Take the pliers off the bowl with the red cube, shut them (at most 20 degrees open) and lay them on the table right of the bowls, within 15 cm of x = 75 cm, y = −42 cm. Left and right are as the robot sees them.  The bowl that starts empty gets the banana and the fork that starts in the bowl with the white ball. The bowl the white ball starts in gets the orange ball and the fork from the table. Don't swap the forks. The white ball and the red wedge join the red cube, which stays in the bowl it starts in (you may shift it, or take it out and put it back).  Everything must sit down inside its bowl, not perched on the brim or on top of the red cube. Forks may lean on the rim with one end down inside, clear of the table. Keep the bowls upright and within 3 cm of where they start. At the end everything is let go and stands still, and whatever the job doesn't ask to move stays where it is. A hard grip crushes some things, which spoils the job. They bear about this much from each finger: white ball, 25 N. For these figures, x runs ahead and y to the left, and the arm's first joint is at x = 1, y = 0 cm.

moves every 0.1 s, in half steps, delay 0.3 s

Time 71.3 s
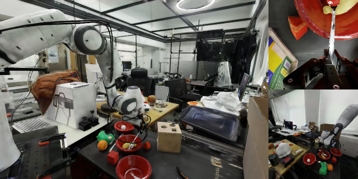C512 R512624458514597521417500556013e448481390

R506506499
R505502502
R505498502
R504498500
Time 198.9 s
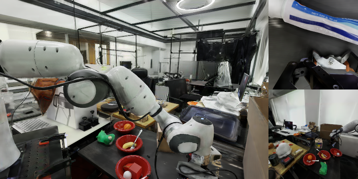C512 R570643370504600506418500557071e463520354

hold
hold
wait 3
R497498499
R497494499
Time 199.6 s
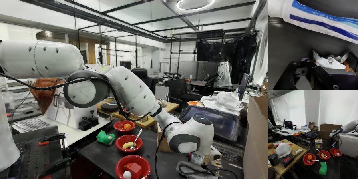C512 R570643370504600506418500557070e463521354

R497494499
R497494499
R497494499
R497494499
R497494499
R497494499
R497494499
R497494499
R497494499
R497496499
R497496499
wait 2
R496502497
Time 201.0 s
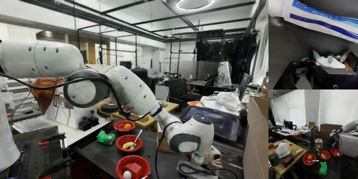C512 R570642370504600506418500557070e463520354

hold
hold
hold
hold
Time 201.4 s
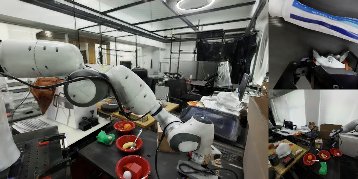C512 R570642370503600506418499557070e463520354

hold
hold
R500502500499500498483
R500502500499500498483
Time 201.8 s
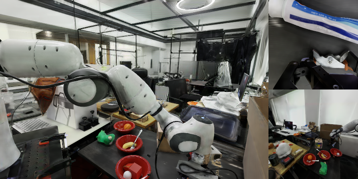C512 R570642370503600506418499557070e463520354

R502502499499500498485
R504502500
R504504500
R504504500
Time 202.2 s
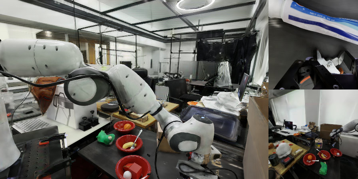C512 R569642370502600506418499557054e463519354

R504504500
R504504500
R504504500
R503502501
hold
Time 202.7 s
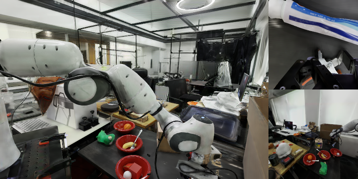C512 R569642370503600506418499557052e463519354

R502500499
R502496499
hold
hold
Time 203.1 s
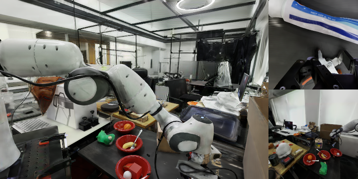C512 R569642370503600505418500557052e463519354

R502496499500500500472
R502496499500500500472
R500498500500500500474
R498500501501500502484
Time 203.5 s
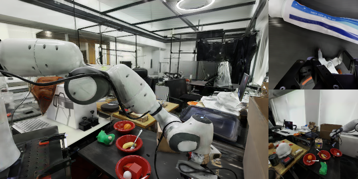C512 R569642370504600505418500557051e463518354

R496502502501500502494
R500500500500500500500
hold
hold
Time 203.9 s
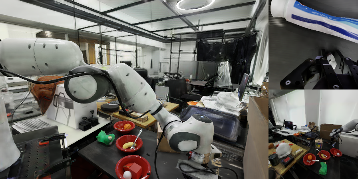C512 R570641370504600505418500557024e464518354

hold
R500500500500500500521
R500500500500500500521
R500500500500500500517
R503498501500500500509
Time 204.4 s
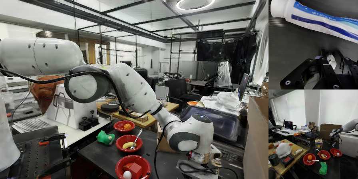C512 R570641370504600505418501557026e464517354

R503498501
R503496501
R503496501
R503496501
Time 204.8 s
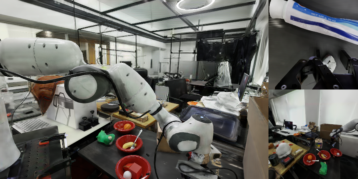C512 R569641370504600505418500557046e464517354

R503498501
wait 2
R492470498
R479444495
R480408502
R480378509
R489356522500498504516
R498344530500498504516
R501344536499500507512
